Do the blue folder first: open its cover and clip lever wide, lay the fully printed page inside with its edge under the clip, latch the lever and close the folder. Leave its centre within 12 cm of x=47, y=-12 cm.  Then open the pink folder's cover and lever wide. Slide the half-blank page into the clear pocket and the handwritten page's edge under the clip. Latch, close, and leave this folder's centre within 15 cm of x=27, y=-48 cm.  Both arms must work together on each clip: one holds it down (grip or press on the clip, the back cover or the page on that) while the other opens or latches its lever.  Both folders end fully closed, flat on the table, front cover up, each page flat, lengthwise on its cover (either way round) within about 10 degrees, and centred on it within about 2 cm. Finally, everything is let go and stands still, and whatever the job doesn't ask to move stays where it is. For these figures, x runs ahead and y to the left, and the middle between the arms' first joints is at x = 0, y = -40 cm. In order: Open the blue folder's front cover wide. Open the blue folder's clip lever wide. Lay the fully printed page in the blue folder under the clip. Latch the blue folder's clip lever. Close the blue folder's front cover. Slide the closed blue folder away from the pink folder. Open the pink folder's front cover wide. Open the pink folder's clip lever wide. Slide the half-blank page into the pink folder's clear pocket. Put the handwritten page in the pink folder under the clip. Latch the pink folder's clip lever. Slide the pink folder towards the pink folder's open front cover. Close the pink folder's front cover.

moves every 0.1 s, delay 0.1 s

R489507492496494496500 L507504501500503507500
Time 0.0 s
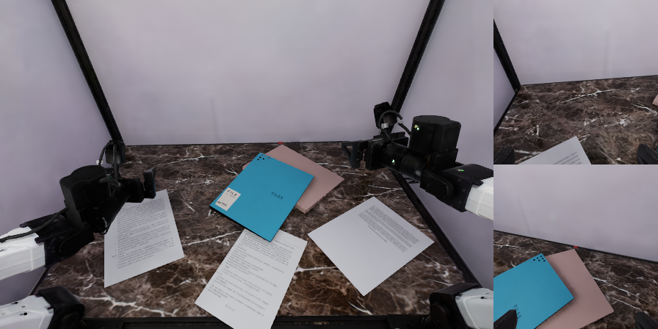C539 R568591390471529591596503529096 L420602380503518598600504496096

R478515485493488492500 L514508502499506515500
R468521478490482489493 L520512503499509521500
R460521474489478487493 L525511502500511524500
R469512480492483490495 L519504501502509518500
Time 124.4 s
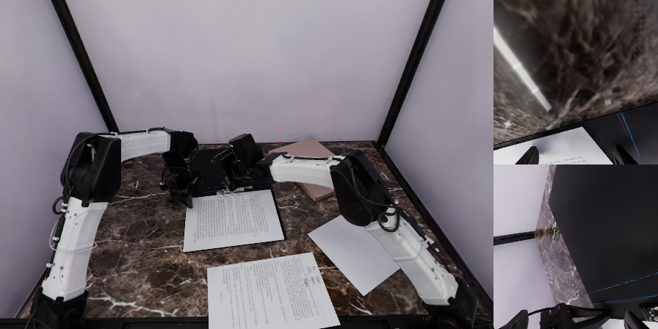C539 R468640418437555555540584463078 L447658400522597491532502595058

L495534472486500505500
L495534472486500505500
L495534472486500505500
R515498501501498501500 L495534472486500505500
R529497501502497502500 L495534472486500505500
R543496501502495502500 L495534472486500505500
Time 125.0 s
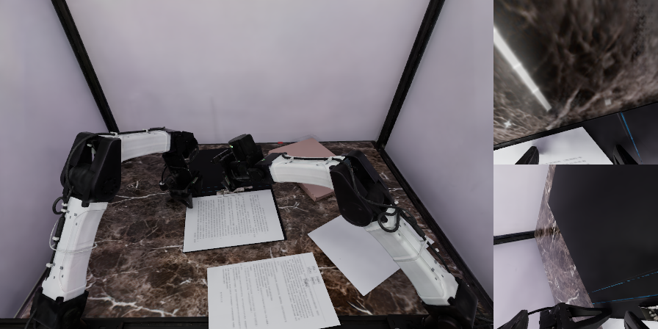C539 R468642417437555554541583462078 L447658400522597491532502595058

R550479505505494505500 L495534472486500505500
R553476506505493504500 L495534473487500505500
R549477505506492505500 L495534473487500505500
R541482501507489506500 L494534473487500505500
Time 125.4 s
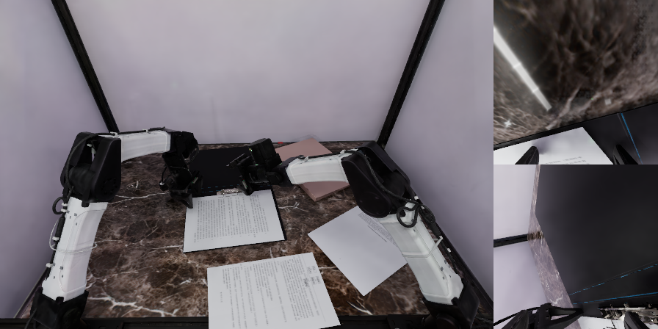C539 R483645418436556553541583462078 L448658400522597490532502595058

R534486498507488506500 L494534473486500505500
R523484498507489506500 L494534473486500505500
R520487498507490505500 L494534473486500505500
R519492497506491504500 L494534473486500505500
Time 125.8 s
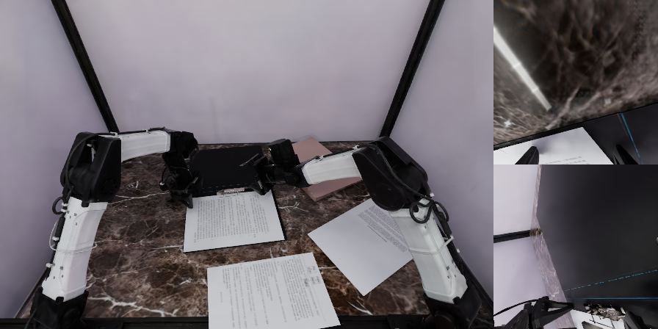C539 R492646418430552549540585466078 L448658400522597491532502595058

R518492496506491504500 L494534473486500505500
R518493497505493502500 L494534473486500505500
R516497497503495501500 L494534473486500505500
R514501497502497500500 L494534473486500505500
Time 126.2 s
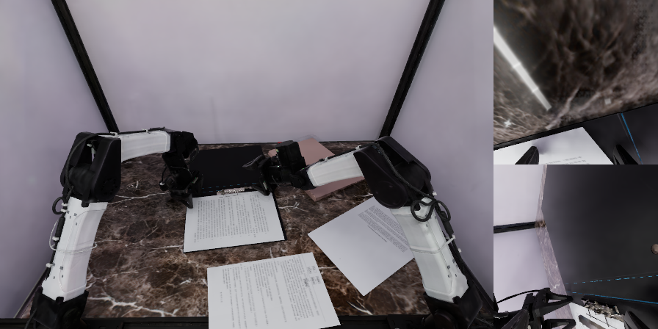C539 R494646418425547546538588472078 L448658400522597491532502595058

R511504496 L494534473486500505500
R511504496 L494534473486500505500
R510506496 L494534473486500505500
R508509496 L494534472486500505500
